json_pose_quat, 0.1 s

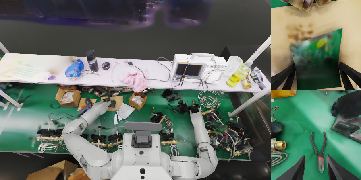R 617 -391 107, 45 57 -68, 78 -63 -2, 40. L 660 308 18, 37 -5 -93, -3 -100 4, 80. Camera -96 46 1502, 55 0 -84, 4 -100 3
{"right": {"position": [0.617, -0.391, 0.107], "rotation": [0.178, -0.829, -0.392, -0.356], "gripper": 0.040}, "left": {"position": [0.660, 0.308, 0.018], "rotation": [0.024, 0.982, -0.011, 0.190], "gripper": 0.080}}

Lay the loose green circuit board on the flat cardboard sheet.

{"right": {"position": [0.615, -0.363, 0.130], "rotation": [0.177, -0.838, -0.380, -0.349], "gripper": 0.041}, "left": {"position": [0.660, 0.308, 0.014], "rotation": [0.022, 0.982, -0.013, 0.189], "gripper": 0.044}}
